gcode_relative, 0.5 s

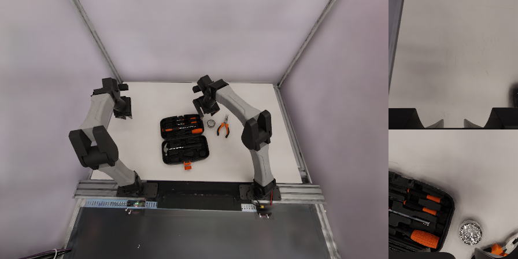R 380 -42 105, 24 20 -95, 47 -88 -7, 67. L 348 386 128, 39 6 -92, 14 -99 0, 30. Camera -123 14 843, 49 1 -87, 2 -100 0

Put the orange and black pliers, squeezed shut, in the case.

T1 G91 G1 X-1.1 Y-50.9 Z-12.6 A-0.7 B-2.7 C-31.8 S67.7
T2 G91 G1 X0.0 Y0.0 Z0.0 A0.0 B0.0 C0.0 S30.1
